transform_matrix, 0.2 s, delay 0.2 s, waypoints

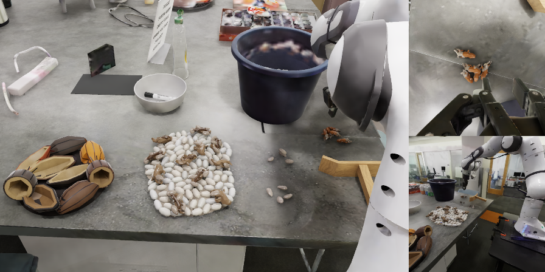R 677 -177 126, 14 3 -99, -26 96 -1, 35. Camera -124 199 717, 76 -1 -65, 0 -100 1
matrix: -0.955 -0.264 0.135 0.677 -0.262 0.964 0.030 -0.177 -0.138 -0.007 -0.990 0.126; gripper: 0.035

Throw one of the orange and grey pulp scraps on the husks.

matrix: -0.926 -0.354 0.127 0.722 -0.351 0.935 0.051 -0.207 -0.137 0.003 -0.991 0.084; gripper: 0.036
